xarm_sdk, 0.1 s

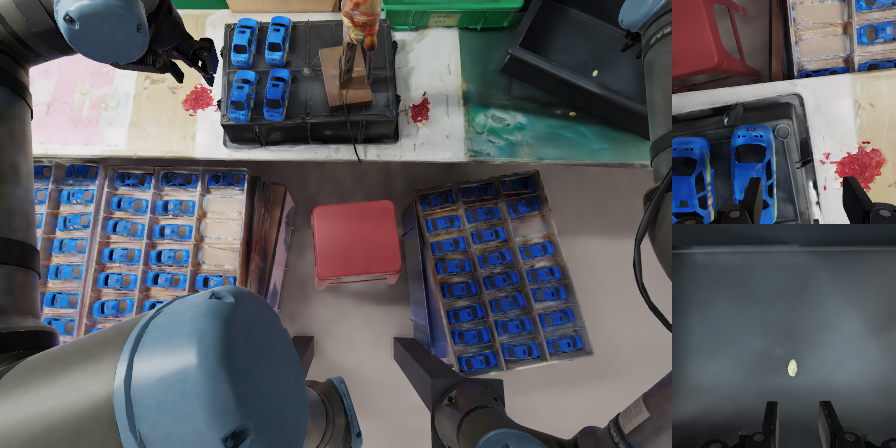R 811 -593 133, 25 -12 -96, -48 -88 -2, 30. L 672 342 225, 0 0 -100, 11 99 0, 56. Camera 292 58 758, 18 2 -98, 1 -100 -2
right.set_servo_cartesian([811.4, -592.6, 132.6, -178.9, -16.0, -28.9])
right.set_gripper_position(288)
left.set_servo_cartesian([671.5, 342.1, 224.8, 180.0, -0.2, 173.7])
left.set_gripper_position(544)

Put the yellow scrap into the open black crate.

right.set_servo_cartesian([808.3, -590.2, 148.7, -178.9, -16.1, -28.9])
right.set_gripper_position(291)
left.set_servo_cartesian([671.4, 342.3, 224.9, 180.0, -0.2, 173.7])
left.set_gripper_position(547)
